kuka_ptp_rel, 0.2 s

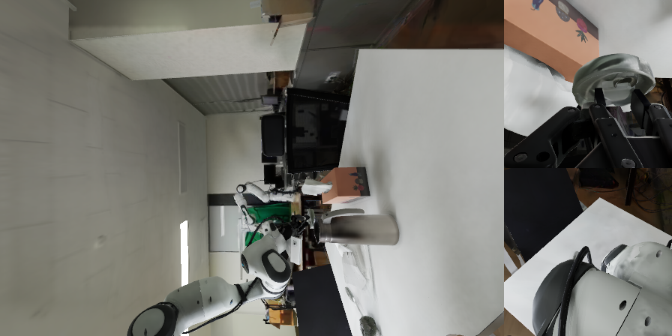R joints 5 34 8 -121 17 197 -16, 715 116 221, 65 10 -75, -14 99 0, 28. Camera 95 -612 385, 82 57 8, 5 7 -100

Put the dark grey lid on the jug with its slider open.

PTP_REL {A1 0.51, A2 -6.77, A3 -1.58, A4 -7.16, A5 2.55, A6 0.62, A7 1.08}
GRIP(0.4)
